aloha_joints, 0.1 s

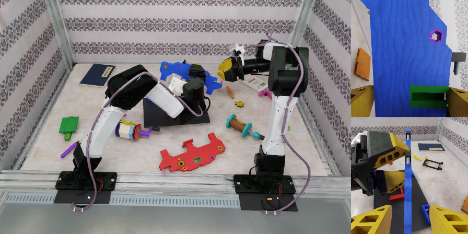R joints -4 106 83 -53 -74 -77, 383 -172 206, 14 95 -27, 99 -14 1, 37. L joints -60 126 72 63 -66 -68, 388 -55 184, 99 12 6, -3 -25 97, 70. Camera -534 -14 820, 73 2 -69, 2 -100 0
[-1.045, 2.203, 1.254, 1.098, -1.160, -1.183, 0.75, -0.074, 1.856, 1.448, -0.922, -1.298, -1.335, 0.40]

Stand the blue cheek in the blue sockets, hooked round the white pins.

[-1.043, 2.201, 1.253, 1.089, -1.151, -1.191, 0.31, -0.021, 1.817, 1.369, -0.599, -1.279, -1.058, 0.38]
